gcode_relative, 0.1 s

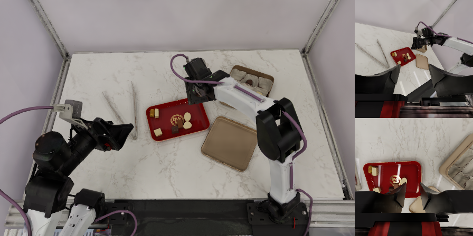R 410 -44 101, 55 14 -83, 23 -97 -1, 39. L 183 194 312, 85 -51 -13, -38 -78 50, 87. Camera -169 7 955, 50 3 -86, 0 -100 -3

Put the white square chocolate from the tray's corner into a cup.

T1 G91 G1 X-6.9 Y11.0 Z-3.1 A-0.1 B0.0 C0.8 S38.6
